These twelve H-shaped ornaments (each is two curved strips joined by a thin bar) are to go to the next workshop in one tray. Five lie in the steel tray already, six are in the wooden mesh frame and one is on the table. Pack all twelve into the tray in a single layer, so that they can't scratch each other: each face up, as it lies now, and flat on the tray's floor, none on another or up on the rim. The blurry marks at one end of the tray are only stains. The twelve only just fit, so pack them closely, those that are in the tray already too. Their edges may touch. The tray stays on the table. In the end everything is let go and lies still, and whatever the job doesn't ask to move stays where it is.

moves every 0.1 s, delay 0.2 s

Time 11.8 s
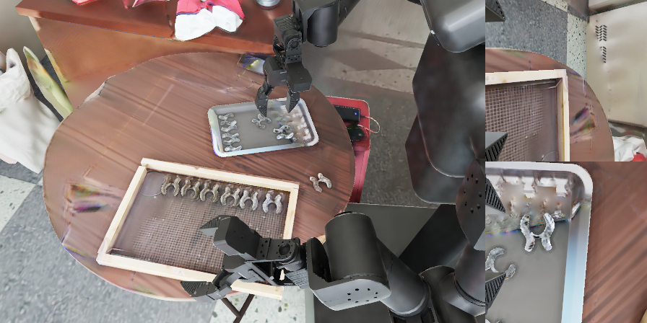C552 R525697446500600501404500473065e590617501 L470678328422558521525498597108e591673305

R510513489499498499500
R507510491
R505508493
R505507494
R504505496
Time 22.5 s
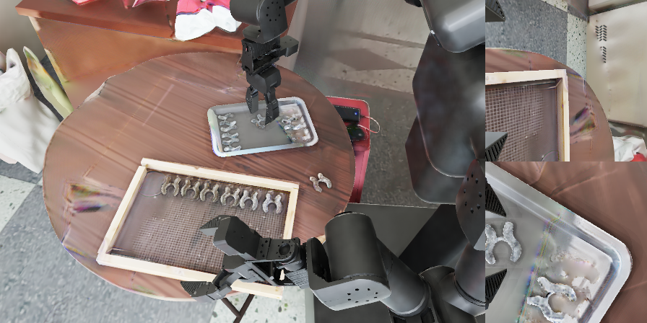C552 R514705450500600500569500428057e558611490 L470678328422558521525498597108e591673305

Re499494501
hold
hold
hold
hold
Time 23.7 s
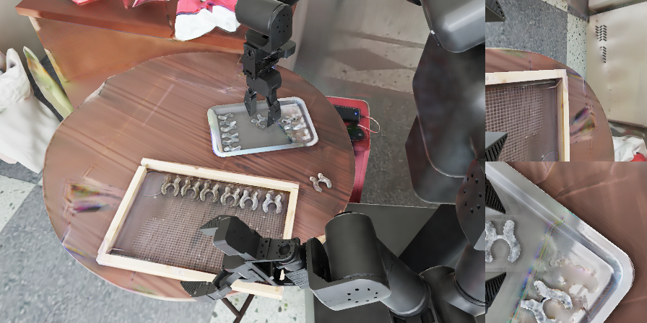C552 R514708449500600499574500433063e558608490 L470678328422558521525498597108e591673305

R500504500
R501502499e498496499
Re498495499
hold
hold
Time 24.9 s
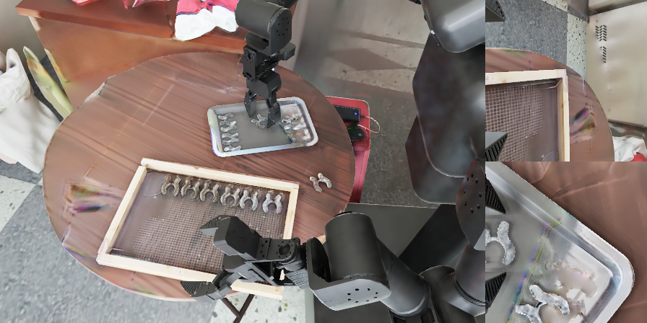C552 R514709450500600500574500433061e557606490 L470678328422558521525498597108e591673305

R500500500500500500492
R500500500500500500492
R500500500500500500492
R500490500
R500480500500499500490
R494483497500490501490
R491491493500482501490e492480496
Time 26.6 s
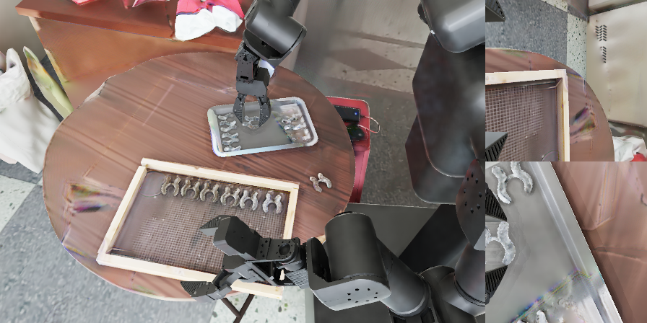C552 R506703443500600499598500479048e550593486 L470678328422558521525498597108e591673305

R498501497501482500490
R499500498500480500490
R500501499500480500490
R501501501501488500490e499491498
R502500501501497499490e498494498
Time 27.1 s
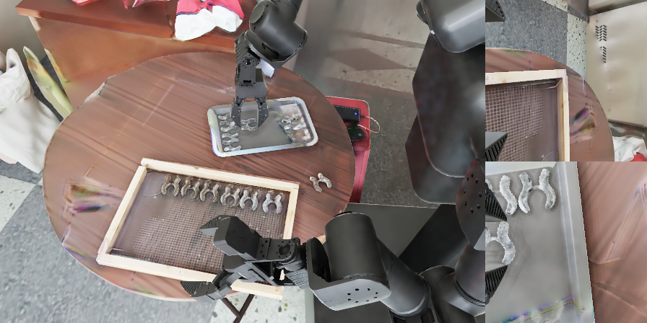C552 R504704442499600499599501510048e550589485 L470678328422558521525498597108e591673305

hold
hold
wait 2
R500503500
R500506500500501500490
R500506500
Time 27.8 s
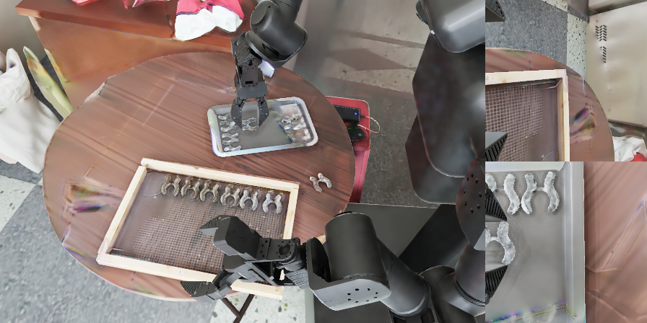C552 R505704442500600500599500517048e549587484 L470678328422558521525498597108e591673305

R501506499
R500507499
R501508500
R500508500
R500507500
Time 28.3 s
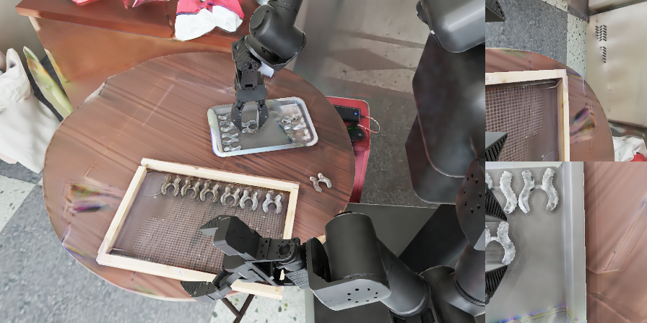C552 R505707442500600500599500516048e548588483 L470678328422558521525498597108e591673305

R500504500
hold
hold
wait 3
R500500499500500500514
R500500500500500500506
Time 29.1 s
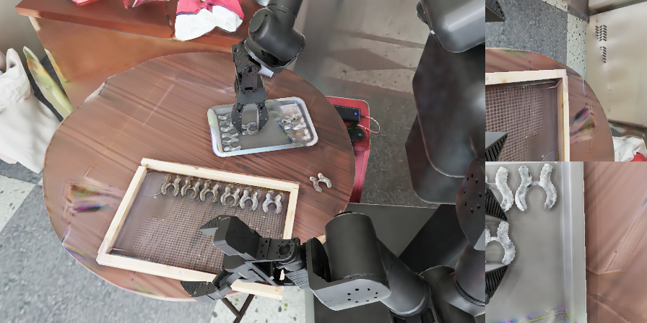C552 R505709442500600500599500516048e548590483 L470678328422558521525498597108e591673305

hold
hold
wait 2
R500488500
R500476500
R505478494499505501500
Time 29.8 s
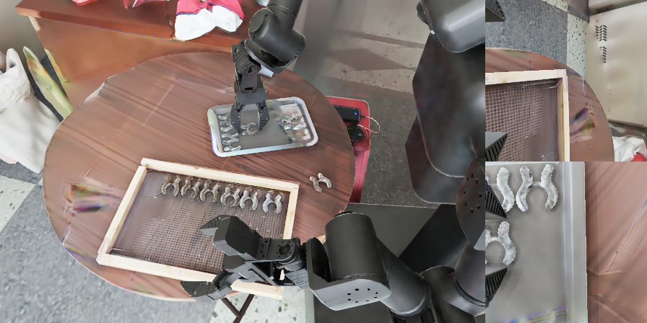C552 R505708442500600500599500516053e548589483 L470678328422558521525498597108e591673305

R510486488499509501500
R518490480499512500500
R522490476500515500500
R524491473500515499500
R523492471499515499500
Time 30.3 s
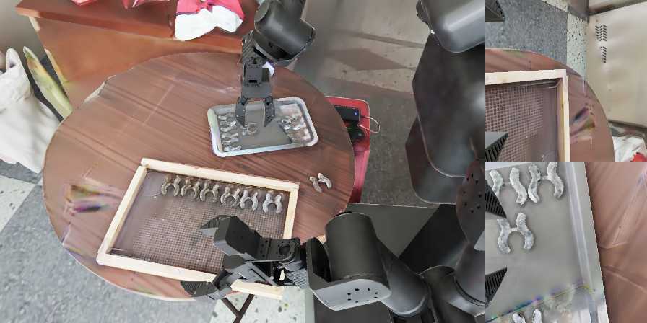C552 R509700438499600500600501500053e549588484 L470678328422558521525498597108e591673305

R524494471498515500500
R525495471498515500500
R524496472499516499500e490515488
R523497471498516499500e489496487
R522497475500518500500
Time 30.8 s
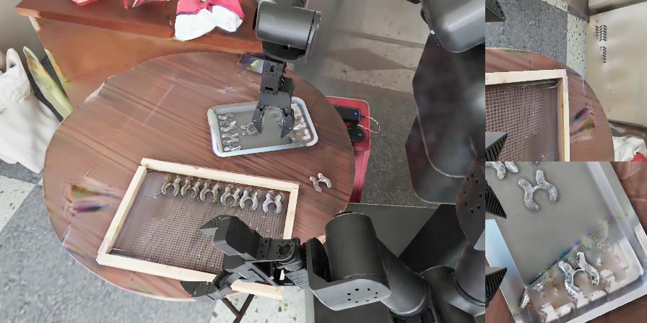C552 R522697426499600500596501472053e546599481 L470678328422558521525498597108e591673305

R523497478501519500500
R524500479501518499500
R524501480501516499500
R525502479501516499500
R526503478500516499500
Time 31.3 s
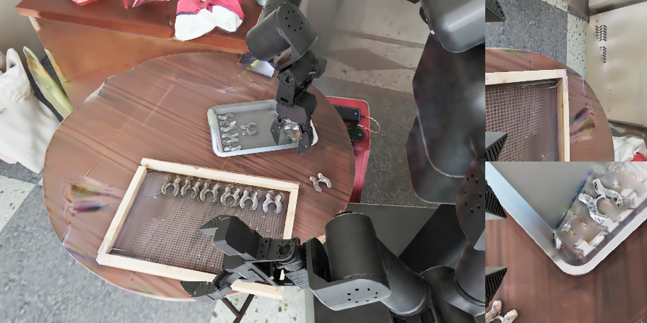C552 R533696412499600499582501443053e542598477 L470678328422558521525498597108e591673305

R527504478500515499500
R527505479500514499500
R519503486500508498500
R517503489500506498500
R514504488500508500500
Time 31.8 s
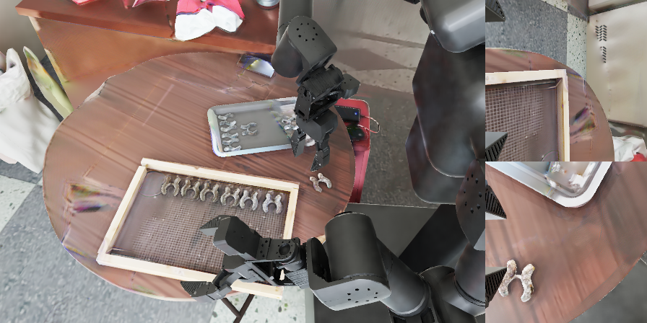C552 R544697401499600500563501422053e542601476 L470678328422558521525498597108e591673305

R517503489499507499500
R515503491500506499500
R511503493500505499500
R511503493500503498500
R508502496500502499500
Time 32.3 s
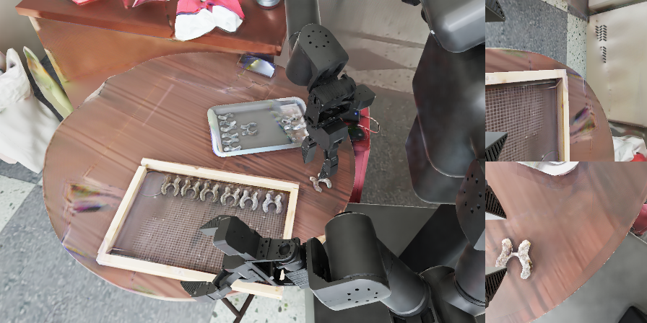C552 R548699396499600500552501415053e542604475 L470678328422558521525498597108e591673305

R507501496500502499500
R507502496500503499500
R507502496500503500500
R507502496
R506502497500501499500
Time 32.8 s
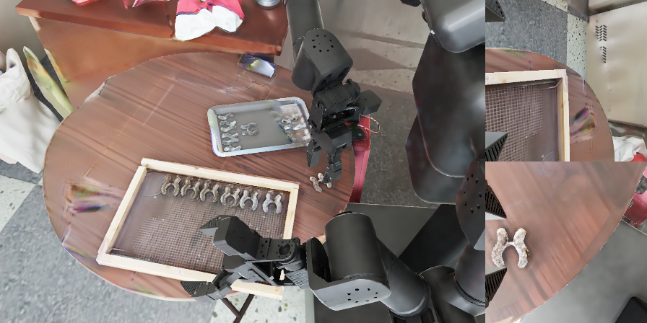C552 R550700394499600500548501412053e542606474 L470678328422558521525498597108e591673305

R504502498
R503501500
R502500500
R502500500
R502500500
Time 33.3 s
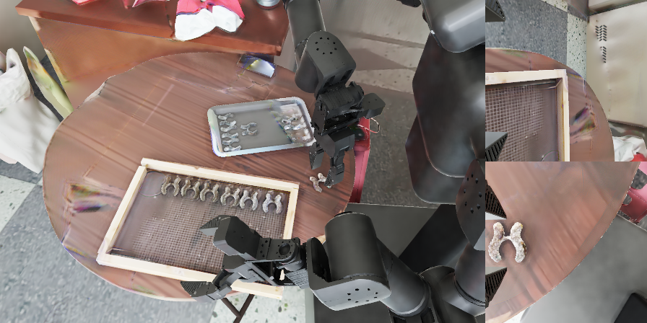C552 R552700393499600500546501411053e541608474 L470678328422558521525498597108e591673305

hold
R501503500500501500511
R501506500500501500511
R500508501500501500509
R499508500
R499508500
R499508500
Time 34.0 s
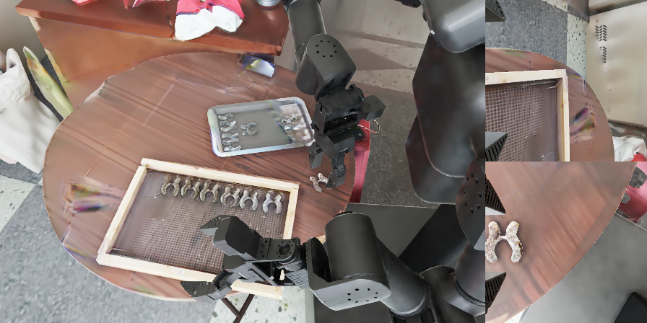C552 R552703393500600500545501411064e542609474 L470678328422558521525498597108e591673305

R499508500500501500500
R499508500
R499507500
R500507500
R500507500
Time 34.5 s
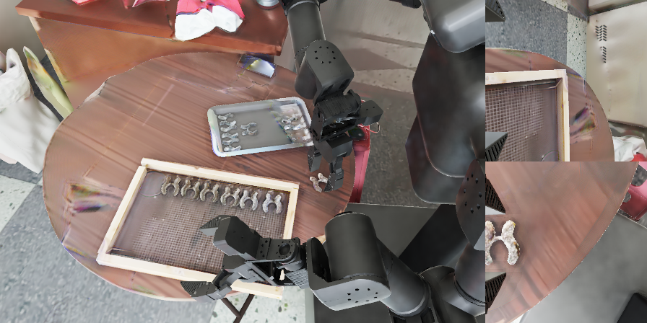C552 R552706394500600501544501410064e542611473 L470678328422558521525498597108e591673305

R500508500
R499508500
R499505500
R500501500
R500500499
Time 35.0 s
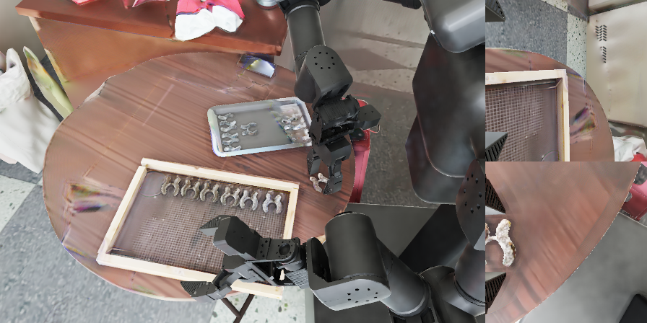C552 R552710394500600501544501410064e542612473 L470678328422558521525498597108e591673305

hold
R499500500499501500478
R499500500499501500479
R499500500500500500484
R500500499500500500492
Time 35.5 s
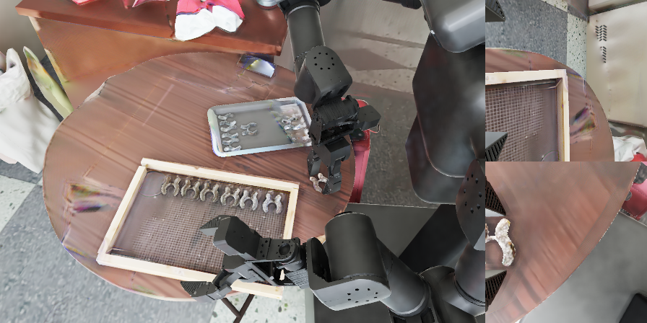C552 R552710394500600500544500410056e542612473 L470678328422558521525498597108e591673305

R500500499500500500492
R500500500500500500492
R500482500
R500465500
R493469505499495501490
R489481512499490502490
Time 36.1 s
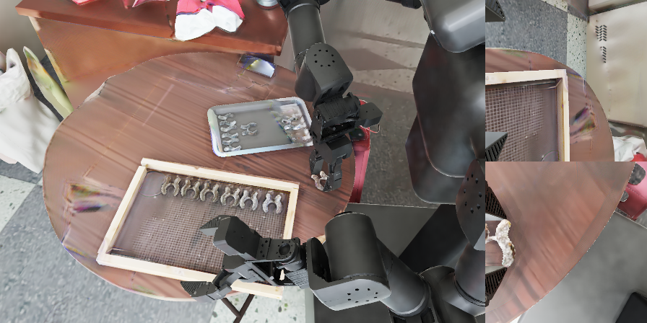C552 R553706394501600501544500410052e542611473 L470678328422558521525498597108e591673305

R484488520500486501490
R480488525500483501490
R476490528500482502490
R476491528500482502490
R477493528501483501490
